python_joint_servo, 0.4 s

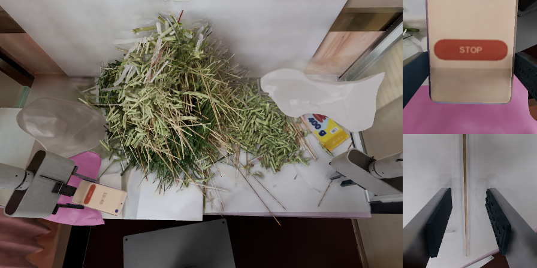R joints -83 42 103 -75 44 96 27, 360 -659 35, 0 -1 -100, -72 -69 1, 31. L joints -134 -84 152 -72 -56 83 61, 451 179 112, -13 -26 -96, -91 41 1, 76. Torso joints 283. Base. Camera 332 -197 776, 35 -3 -94, -16 -99 -3
right.servo_j([-1.455, 0.732, 1.795, -1.310, 0.765, 1.670, 0.464])
right.gripper.move(0.031)
left.servo_j([-2.340, -1.460, 2.659, -1.254, -0.975, 1.451, 1.069])
left.gripper.move(0.076)
torso.move(0.283)
base.move(0.000, 0.000, 0.000)

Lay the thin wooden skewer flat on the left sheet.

right.servo_j([-1.441, 0.757, 1.775, -1.267, 0.745, 1.629, 0.449])
right.gripper.move(0.030)
left.servo_j([-2.341, -1.460, 2.659, -1.254, -0.975, 1.451, 1.071])
left.gripper.move(0.064)
base.move(0.000, 0.000, -0.001)
